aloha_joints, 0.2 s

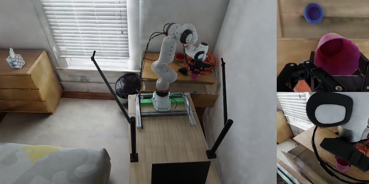R joints -55 7 0 -142 3 148 -53, 271 -389 94, 0 2 -100, 11 99 2, 75. Camera -1206 252 1310, 71 -2 -71, -3 -100 0
[-0.956, 0.117, -0.006, -2.478, 0.060, 2.582, -0.919, 0.85]

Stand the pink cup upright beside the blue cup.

[-0.966, 0.005, -0.014, -2.633, 0.062, 2.654, -0.940, 0.40]
